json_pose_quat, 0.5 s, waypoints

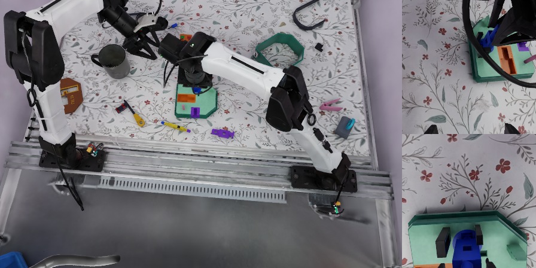R 277 25 73, 25 0 -97, -1 -100 0, 32. L 345 162 132, -19 -66 -72, -98 8 19, 53. Camera -154 -21 854, 31 2 -95, 8 -100 1
{"right": {"position": [0.277, 0.025, 0.073], "rotation": [0.000, -0.992, 0.004, -0.127], "gripper": 0.032}, "left": {"position": [0.345, 0.162, 0.132], "rotation": [0.326, 0.653, -0.660, 0.180], "gripper": 0.053}}

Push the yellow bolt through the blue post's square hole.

{"right": {"rotation": [0.002, -0.992, -0.006, -0.126], "gripper": 0.033}, "left": {"position": [0.345, 0.162, 0.133], "rotation": [0.325, 0.653, -0.660, 0.180], "gripper": 0.054}}
